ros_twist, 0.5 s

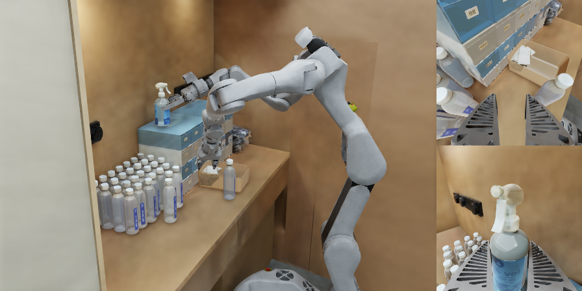R 671 -227 443, 82 45 -34, 48 -88 0, 76. L 434 -87 196, 19 -58 -79, -95 -31 0, 61. Camera 124 1776 991, 13 -93 -34, -99 -14 0

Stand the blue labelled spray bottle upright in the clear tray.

right_twist: {linear: {x: -0.004, y: 0.001, z: -0.006}, angular: {x: 0.00, y: 0.01, z: 0.00}}
right_gripper: {position: 0.035}
left_twist: {linear: {x: 0.000, y: 0.000, z: 0.000}, angular: {x: 0.00, y: 0.00, z: 0.00}}
left_gripper: {position: 0.060}
